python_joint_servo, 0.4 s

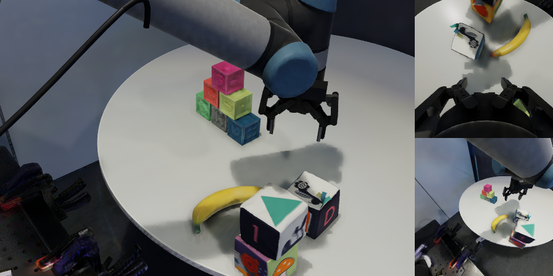R joints -205 -58 91 -123 -90 119, 653 -152 130, 0 0 -100, -59 81 0, 85. Camera 40 -646 719, 49 62 -62, 78 -62 0
arm.servo_j([-3.573, -1.008, 1.586, -2.153, -1.569, 2.080])
arm.gripper.move(0.085)

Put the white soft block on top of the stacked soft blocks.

arm.servo_j([-3.742, -0.996, 1.653, -2.230, -1.569, 2.346])
